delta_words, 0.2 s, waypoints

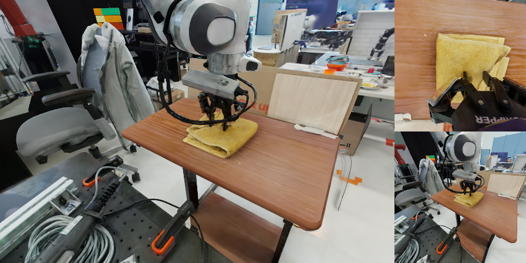R 45 303 504, -8 100 4, -82 -9 57, 44. Camera 336, -3 54 84, 100 6 0

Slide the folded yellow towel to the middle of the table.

R right 3 away 9 tipaway 1 close 1
